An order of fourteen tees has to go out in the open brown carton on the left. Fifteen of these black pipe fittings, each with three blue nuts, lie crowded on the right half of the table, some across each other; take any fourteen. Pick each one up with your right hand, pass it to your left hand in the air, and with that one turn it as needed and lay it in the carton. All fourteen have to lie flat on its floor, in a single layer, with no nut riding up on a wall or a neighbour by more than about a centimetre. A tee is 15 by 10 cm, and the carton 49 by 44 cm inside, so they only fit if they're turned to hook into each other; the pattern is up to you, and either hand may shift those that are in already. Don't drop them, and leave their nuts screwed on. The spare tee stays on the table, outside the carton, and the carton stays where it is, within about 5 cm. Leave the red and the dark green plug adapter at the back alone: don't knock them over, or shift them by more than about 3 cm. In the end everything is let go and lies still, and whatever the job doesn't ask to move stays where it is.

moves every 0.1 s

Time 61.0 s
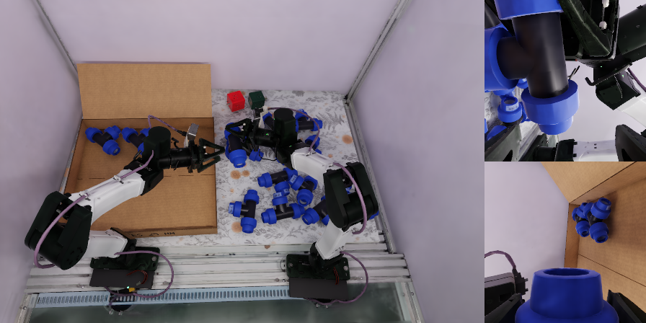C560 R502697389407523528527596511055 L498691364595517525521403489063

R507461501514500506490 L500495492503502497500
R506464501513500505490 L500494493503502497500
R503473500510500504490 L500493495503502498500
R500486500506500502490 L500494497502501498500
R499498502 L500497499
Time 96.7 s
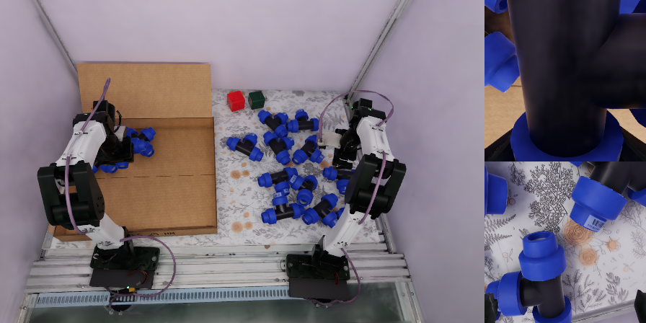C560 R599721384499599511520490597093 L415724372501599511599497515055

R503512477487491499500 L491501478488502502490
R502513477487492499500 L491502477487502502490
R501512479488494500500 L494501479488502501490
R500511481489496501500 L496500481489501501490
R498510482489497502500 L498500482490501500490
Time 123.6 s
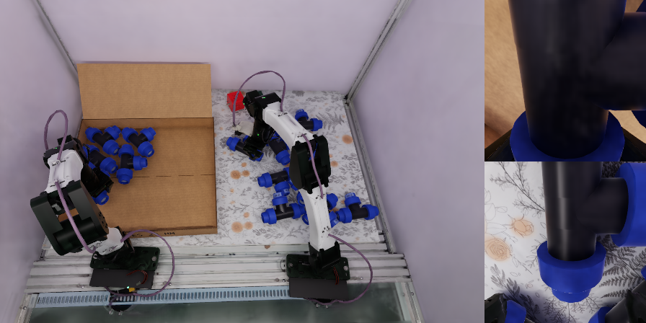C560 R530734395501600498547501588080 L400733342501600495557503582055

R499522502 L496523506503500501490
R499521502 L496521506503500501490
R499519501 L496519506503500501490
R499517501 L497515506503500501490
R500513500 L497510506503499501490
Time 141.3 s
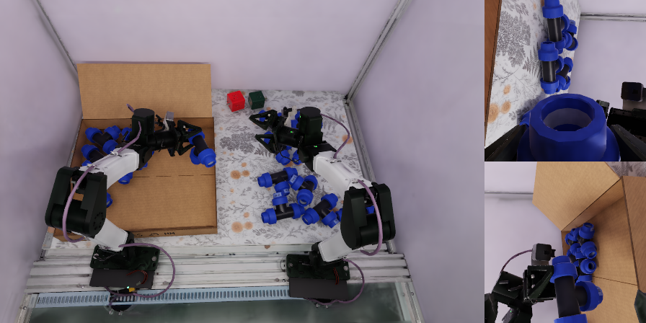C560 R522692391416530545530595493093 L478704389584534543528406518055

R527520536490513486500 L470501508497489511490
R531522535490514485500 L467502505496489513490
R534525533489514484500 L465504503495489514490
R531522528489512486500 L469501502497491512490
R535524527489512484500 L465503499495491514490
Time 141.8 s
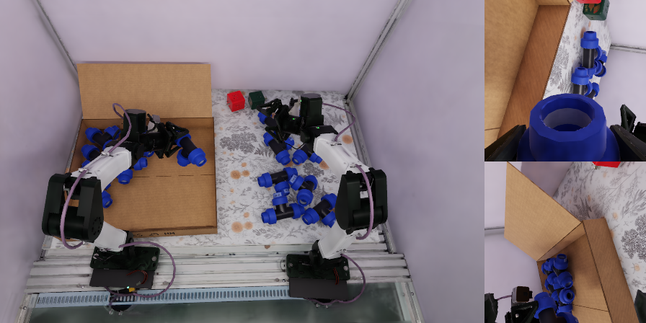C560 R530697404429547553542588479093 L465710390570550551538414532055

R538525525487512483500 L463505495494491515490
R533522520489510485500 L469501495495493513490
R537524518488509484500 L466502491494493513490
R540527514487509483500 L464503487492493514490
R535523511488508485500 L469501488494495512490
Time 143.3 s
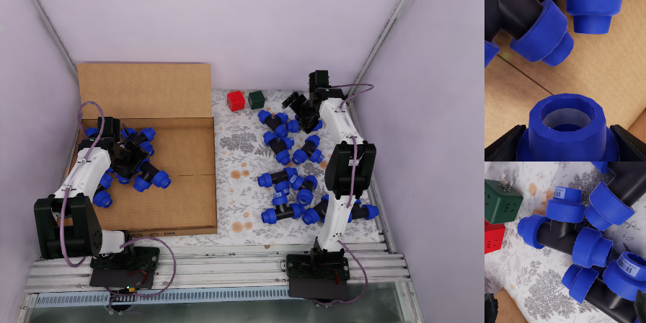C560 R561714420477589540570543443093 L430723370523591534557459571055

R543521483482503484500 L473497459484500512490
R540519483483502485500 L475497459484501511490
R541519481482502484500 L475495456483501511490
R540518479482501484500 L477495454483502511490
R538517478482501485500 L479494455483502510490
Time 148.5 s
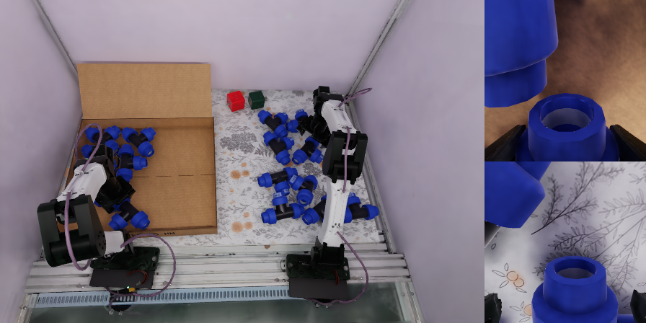C560 R587742414509599507578498438087 L415741341500600499564501577055

R502516497 L502512500
R502514496 L502509500
R501510496 L502507500
R501508496 L503505500
R500507496 L503505499
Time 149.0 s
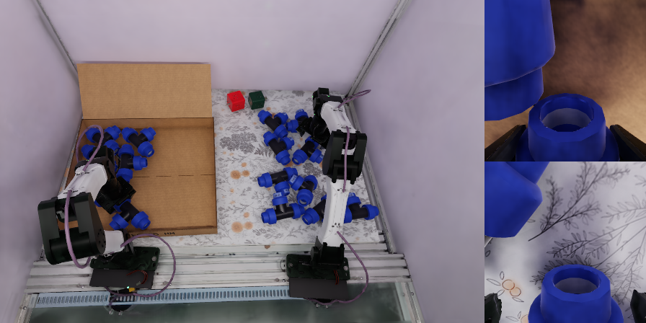C560 R587744415509599507578498438087 L414743342500600500564500577055

R500507496 L503505498
R500506496 L502505497
R500504498 L502504497
R500502499 L502502499
hold
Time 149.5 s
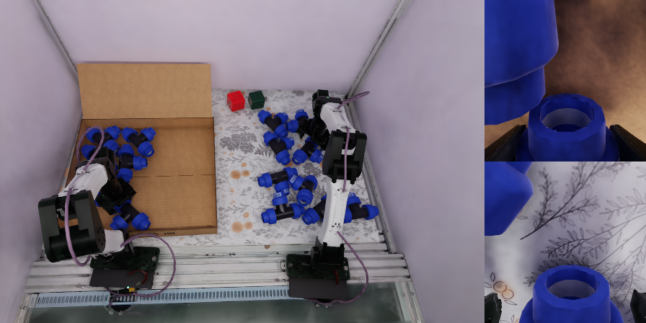C560 R587746414509599506578497438087 L415744341500600498564501577055

hold
hold
hold
hold
R500500499500500500460 L500500500500500500514
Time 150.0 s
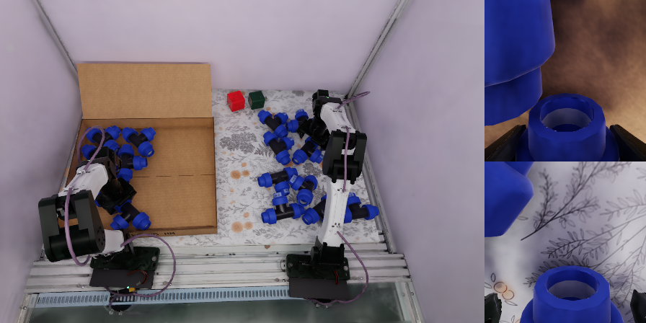C560 R587746414509599506578497438087 L415744341500600498564501577055

R500500499500500500460 L500500500500500500508
R500500500500500500467 L499500500500500500507
R500499500500500500486
R500499500500500500487
R500499500500500500487
hold
R500489500 L500485500
R500479500 L500470500
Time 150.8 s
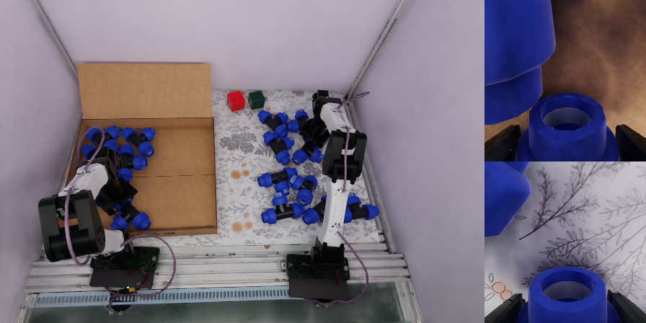C560 R587746413509599506578497437055 L415743341500600498563502577063

R498462501501500501490 L503451505502500499500
R496447503503500501490 L505436510506499498500
R483437508508502507490 L516436516510498493500
R470433509512504512490 L528442518513497488500
R458432509516505517490 L538451521515497484500
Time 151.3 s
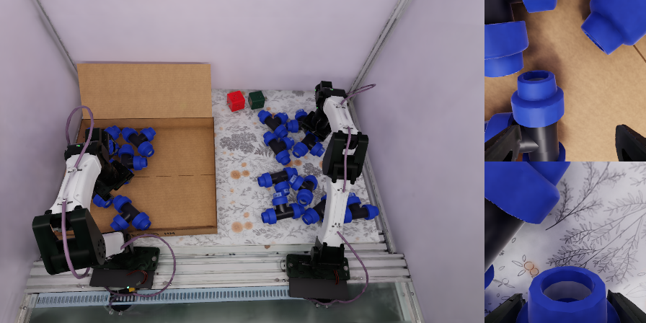C560 R585736416504600509577503436055 L418724348504599510563490577063

R464439508515505514490 L530467515511498486500
R457433512519504516490 L532467520514497485500
R451436513520504519490 L534466524515498483500
R444438515521504522490 L541459531519498480500
R439438515522503525490 L545454536522500478500
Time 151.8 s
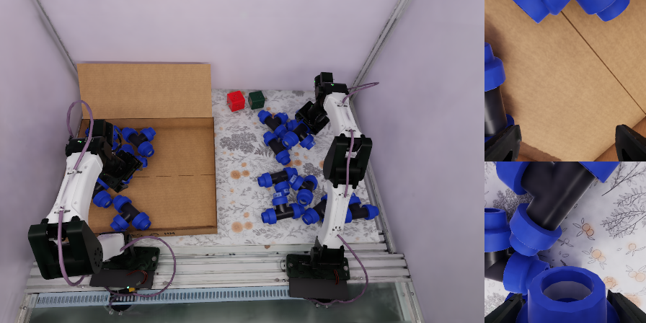C560 R572723418487597522571524434055 L430714355521595522558469576063

R452446514519502520490 L533463529518499482500
R451445514519501522490 L535462529518500481500
R450443514520500523490 L538461528519502480500
R443440512521499527490 L546454531521504477500
R451444510518498522490 L536459526519504481500
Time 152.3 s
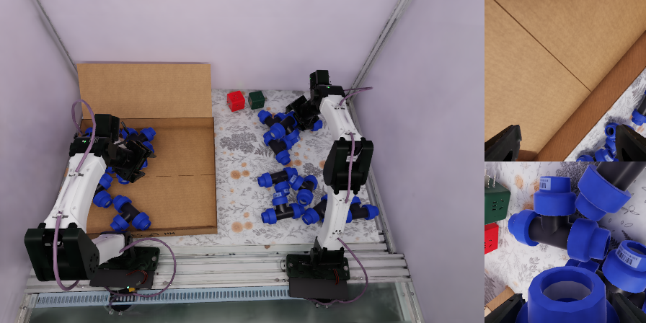C560 R558716420468589534561546436055 L442706362540585535550448569063

R449440509519497523490 L535458525518504481500
R450439508520496524490 L536458523517505480500
R457445505517496521490 L533460520516506482500
R451441501518494523490 L537458518517508480500
R447437500519493525490 L539457517517509479500
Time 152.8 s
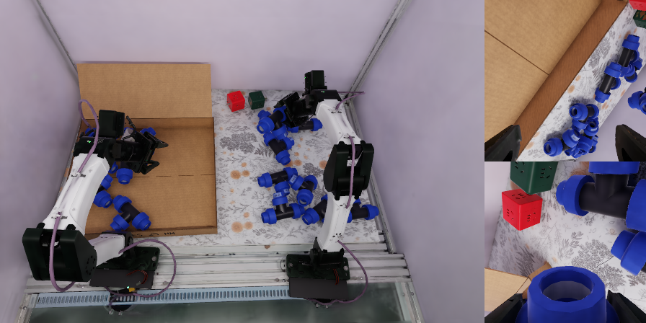C560 R546709420452577541551563442055 L452699368556572542541432561063

R454441498517493523490 L535462514515508482500
R451439494517491525490 L538463510514510480500
R449437492519490526490 L539464507513511479500
R457442491517491523490 L533470505512510482500
R453441485517488524490 L535470502512513481500
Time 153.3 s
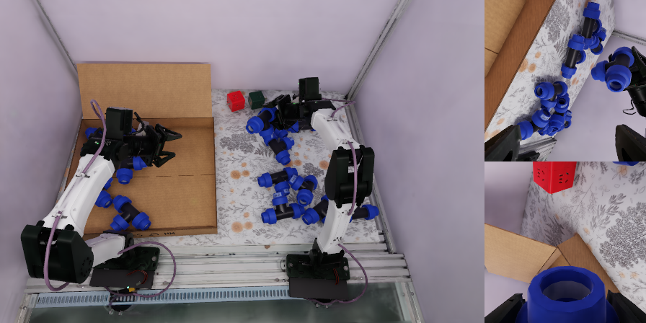C560 R534705416435563543539576448055 L464691371572555542532420550063

R451438482518486526490 L536470500512514480500
R459442483517487523490 L531474499510513483500
R458443476516485523490 L533475495510515482500
R457442472517483524490 L534476493510516482500
R463445473516485521490 L529480492509515484500
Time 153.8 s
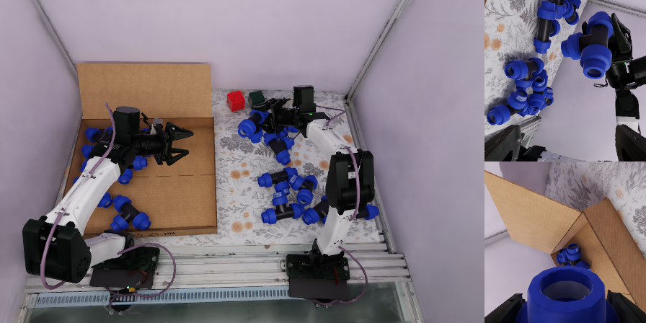C560 R523702410420546538528585455055 L475686370586539535523412541063

R463447466515483522490 L530481489509516484500
R464448463516481522490 L529481486509517484500
R468451462515482520490 L527483485509517485500
R469454457515480519490 L526485482508518485500
R471455455515480519490 L524486481509518486500
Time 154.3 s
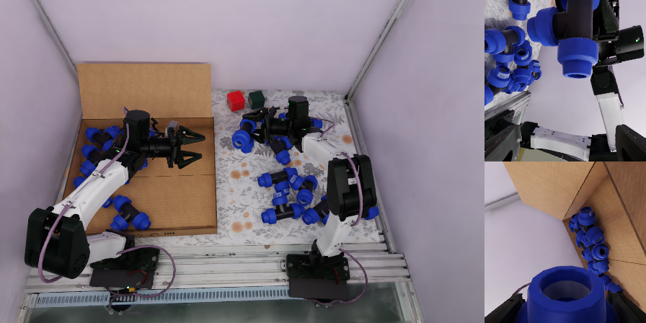C560 R514700399409530528518590461055 L484685365595525521516408535063

R474458453515480518490 L523488479509518486500
R479459462514483515490 L517488482508514489500
R482460467514485513490 L514489483508512490500
R485461471514487512490 L513489484508511492500
R486464470513488511490 L513492484507511493500
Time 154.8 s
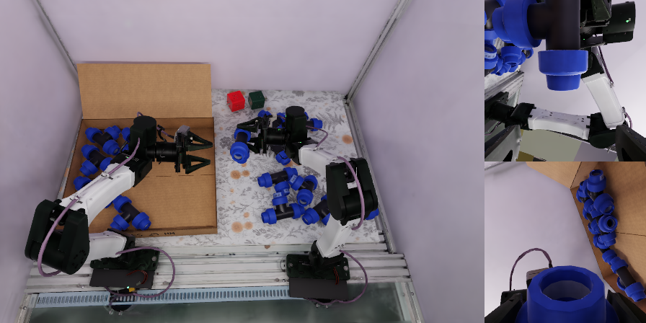C560 R510700388403519517512593466055 L490685360598515509512405530063

R487467471512488510490 L512494485506510494500
R488467474512489509490 L509495487506508494500
R489467477511490508490 L508494488506507494500
R490467478511491507490 L507494489506507495500
R490468478511491507490 L507494490506507495500
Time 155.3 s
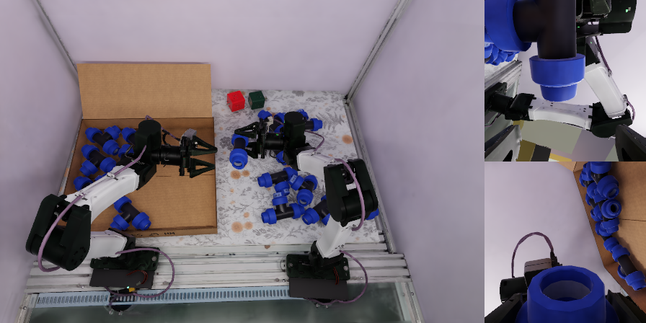C560 R507699383402514512510594468055 L494686357599511503510405528063

R491470478510491507490 L506494490505507496500
R492471480510492506490 L506496490505506496500
R492471483509493506490 L504495492504505496500
R493471486509494505490 L503495493504504497500
R494470487509494505490 L501494495504503497500
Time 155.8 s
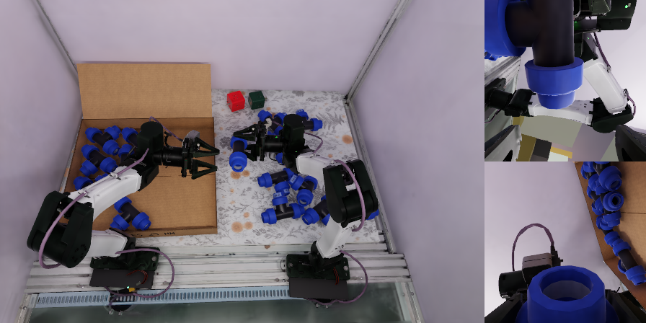C560 R507699381401513510509595469055 L495686356600509500509404527063

R494471488509494505490 L501494495504503497500
R494471488509494505490 L501494495504503497500
R495474489508495504490 L501495495504503498500
R497482493506497503490 L501495496504503498500
R499492498503499502490 L501497497503502499500
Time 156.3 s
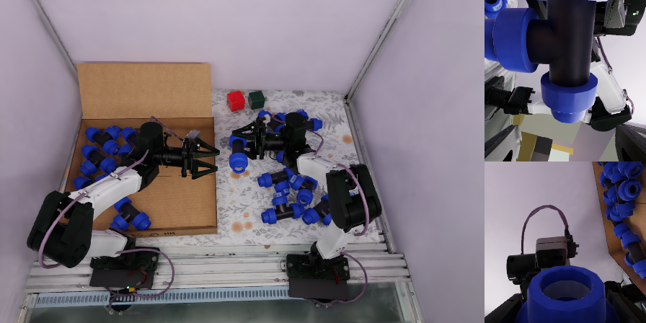C560 R505691377400507505506597478055 L495685355600508498508404525063

R500500502 L500498499
R500504504
R500506503
R500507503
R500507503
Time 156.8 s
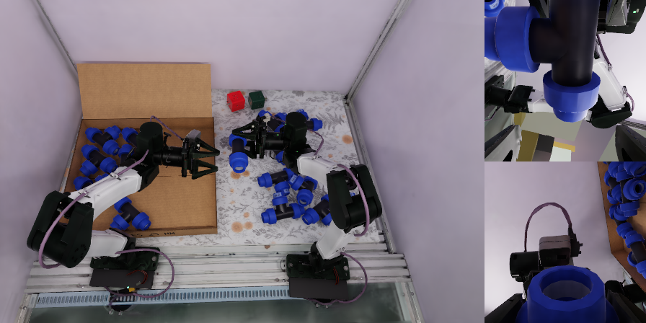C560 R505690377400506505505598479055 L495685354600507497508403523063

R500507503
R500507503
R500506503
R500505503
R500503502
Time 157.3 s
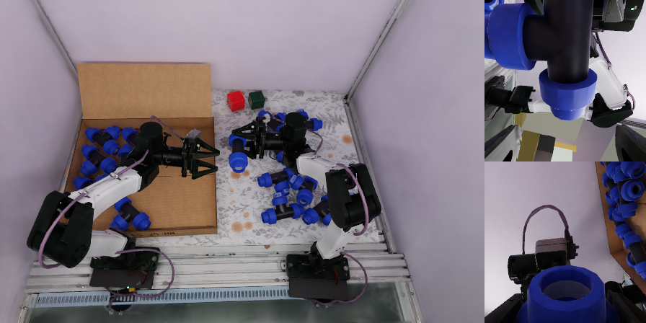C560 R505691378400507505506597478055 L495685354600507497508403523063

hold
hold
hold
hold
L507500502500502500530
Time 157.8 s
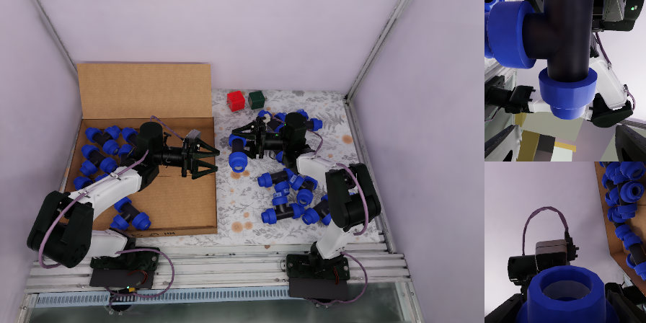C560 R505692378400507506506597478055 L495685354600507497508403523063

L514499503501505501530
L523499503501505501521
L528495501503504500500
L528494499503501499500
L525494501503499499500
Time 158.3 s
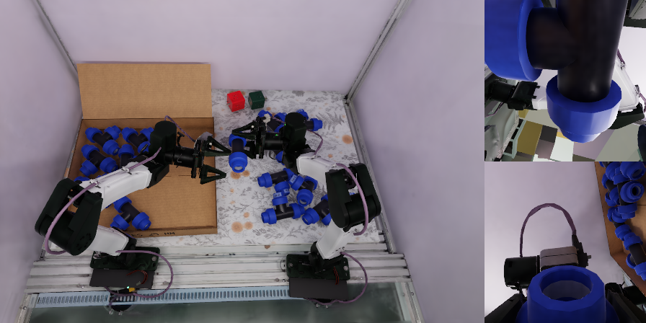C560 R505692378400507506506597478055 L503688353599510490512404525092

L521492505504497498500
L514489507504497497500
L512488507504497497500
L511488506503497497500
L513488505503498497500
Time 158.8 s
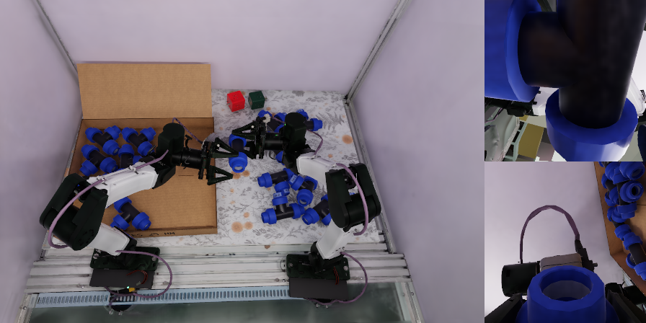C560 R505692378400507506506597477055 L508689353599510491512404524092

L513488504503498497500
L513488505503498497500
L512488505503498497500
L510488505503498497500
L507488505502498497500
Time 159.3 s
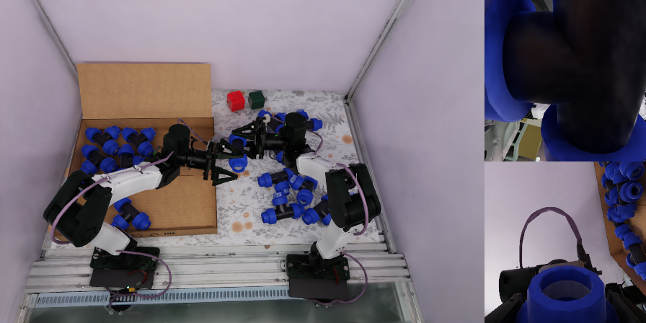C560 R505692378400507506506597477055 L511689353599510491512404524092

L505488505502498497500
L504487505502498497500
L504487505503498497500
L504488504503499497500
L503489504503499497500
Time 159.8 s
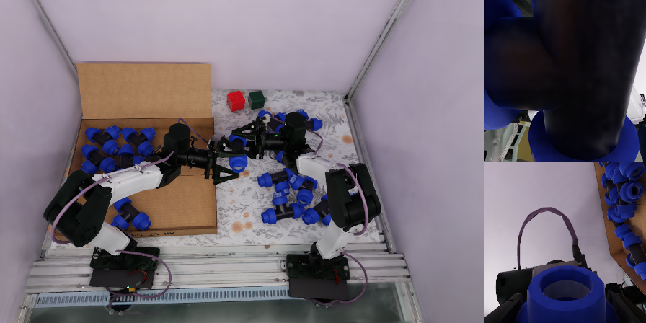C560 R505692378400507506506597477055 L512687354599509492511403522092

L502493502
L500497501
hold
hold
hold
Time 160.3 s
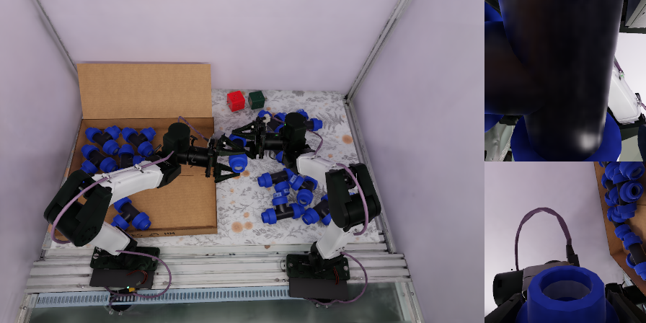C560 R505692378400507506506597477055 L513686354599508493509403521092

L500501500499500501460
L500501500500500501460
L500501500500500501460
L500500500500500500485
L500501500500500500486
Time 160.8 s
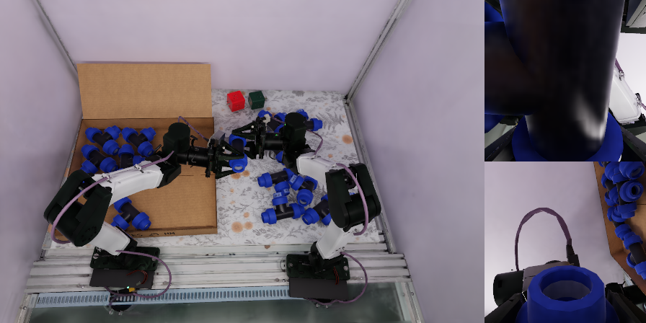C560 R505692378400507506506597477055 L513686354599508493509403521055

L500501500500500500486
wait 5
R500500500500499500540
R500500500500500500540
R500500500500500500532
L499498499
